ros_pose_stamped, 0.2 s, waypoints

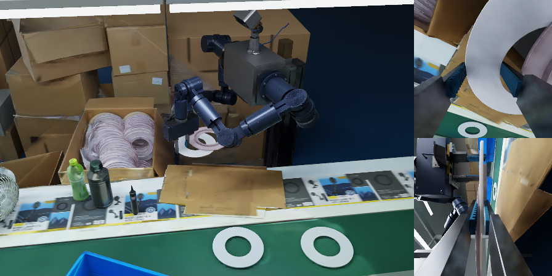R 401 17 141, 23 97 0, -1 1 -100, 9. L 494 117 143, 1 -3 -100, -98 -21 0, 48. Base. Camera 998 1492 1201, -34 -75 -56, -91 42 0
right_pose: {position: {x: 0.4005, y: 0.0166, z: 0.1407}, orientation: {x: -0.700, y: 0.085, z: -0.081, w: 0.704}}
right_gripper: {position: 0.0091}
left_pose: {position: {x: 0.4940, y: 0.1166, z: 0.1425}, orientation: {x: 0.778, y: -0.628, z: 0.012, w: 0.010}}
left_gripper: {position: 0.0483}
base: {forward: 0.0000, left: 0.0000, turn_left: 0.000}

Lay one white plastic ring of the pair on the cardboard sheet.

right_pose: {position: {x: 0.4003, y: 0.0164, z: 0.1427}, orientation: {x: -0.699, y: 0.084, z: -0.082, w: 0.705}}
right_gripper: {position: 0.0241}
left_pose: {position: {x: 0.4918, y: 0.1173, z: 0.1413}, orientation: {x: 0.778, y: -0.628, z: 0.007, w: 0.011}}
left_gripper: {position: 0.0357}
